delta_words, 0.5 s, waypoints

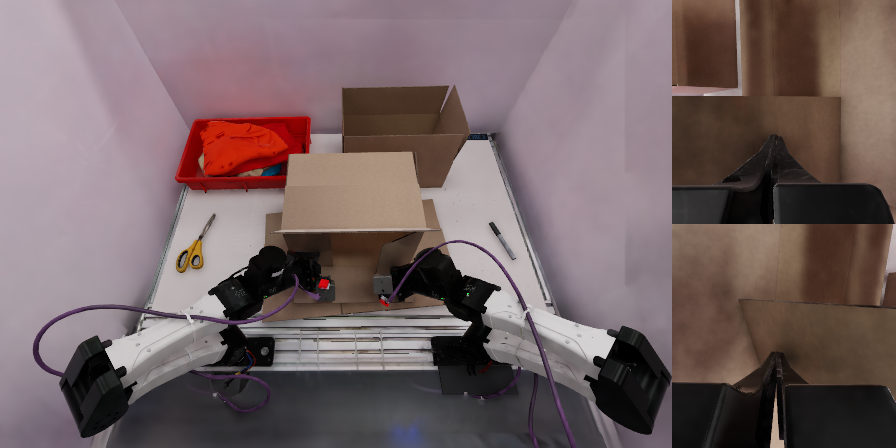R 136 783 316, -65 62 43, -9 -63 77, 0. L -68 729 336, 73 44 52, -1 77 -64, 0. Camera 855, -2 86 51, 100 2 0

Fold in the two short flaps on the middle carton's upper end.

R left 16 up 44 away 20 tipaway 9 ccw 1 tipleft 7 L left 2 down 8 away 3 ccw 1
